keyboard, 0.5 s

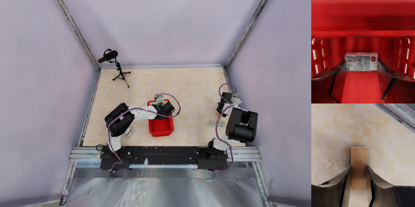R 470 953 447, 53 78 32, 53 -1 -85, 25. L -1 947 433, -5 80 60, 100 0 8, 54. Camera 973, -3 87 49, 100 3 0

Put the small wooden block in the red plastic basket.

R> r48 x25 L> d1 z15
